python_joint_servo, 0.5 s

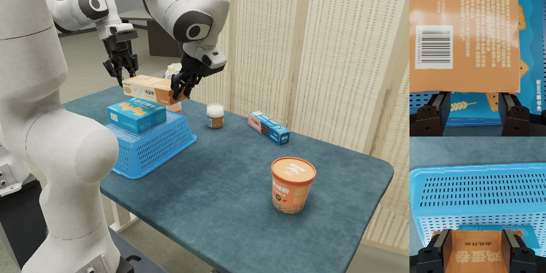R joints 11 -5 -1 -134 30 126 34, 473 -87 249, -5 40 -92, -100 -7 3, 42. L joints 11 -12 -13 -142 -30 126 58, 445 165 239, -1 -37 -93, -100 -6 3, 42. Camera -188 -780 626, 65 58 -49, 67 -74 -1
right.servo_j([0.194, -0.095, -0.013, -2.337, 0.517, 2.203, 0.586])
right.gripper.move(0.042)
left.servo_j([0.185, -0.212, -0.220, -2.476, -0.528, 2.207, 1.017])
left.gripper.move(0.042)

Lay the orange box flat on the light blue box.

right.servo_j([0.286, -0.140, 0.094, -2.458, 0.588, 2.351, 0.688])
right.gripper.move(0.043)
left.servo_j([0.206, -0.264, -0.158, -2.567, -0.577, 2.194, 1.168])
